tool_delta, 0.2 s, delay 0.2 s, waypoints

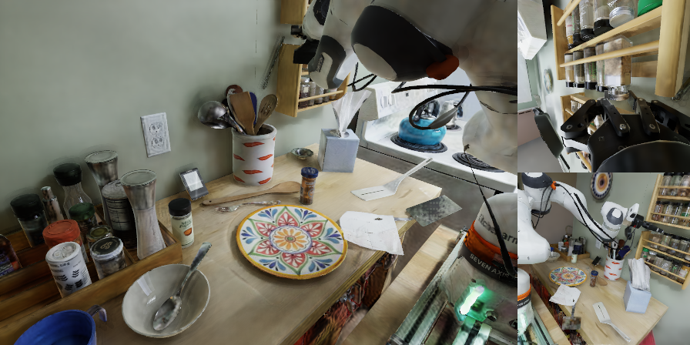R 172 22 1048, 6 18 98, -100 -2 7, 43. Camera 467, 2 46 89, 100 -3 0

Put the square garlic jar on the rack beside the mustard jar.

R506502506498504498461
